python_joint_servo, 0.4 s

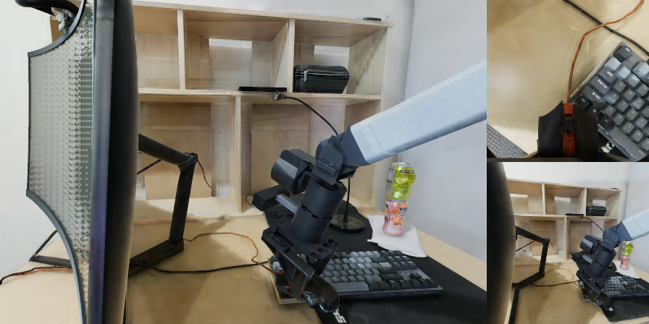R joints 36 104 74 -39 0 -2, 303 218 82, 30 21 -93, 61 -79 1, 61. Camera -59 396 369, 97 -16 -16, -16 -99 1
arm.servo_j([0.628, 1.808, 1.292, -0.677, 0.002, -0.031])
arm.gripper.move(0.061)

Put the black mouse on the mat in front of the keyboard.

arm.servo_j([0.471, 1.693, 1.141, -0.696, -0.231, -0.580])
arm.gripper.move(0.051)
